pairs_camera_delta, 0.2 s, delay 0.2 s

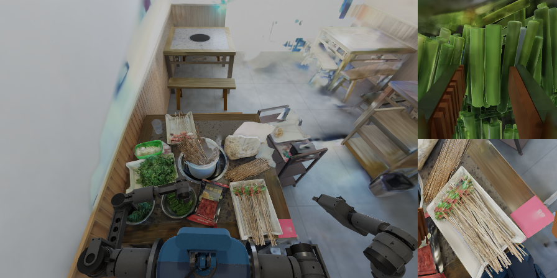R 474 276 719, -2 10 99, 75 66 -5, 68. L -168 371 1130, -9 55 83, 50 75 -44, 23. Camera 1147, 2 -64 -77

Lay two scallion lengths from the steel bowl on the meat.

R: position x=+0 y=+0 z=+0 rotation rx=+0.0 ry=-0.1 rz=+0.0 | L: position x=-1 y=+3 z=+6 rotation rx=-0.1 ry=+0.6 rz=+0.0 grip=-8
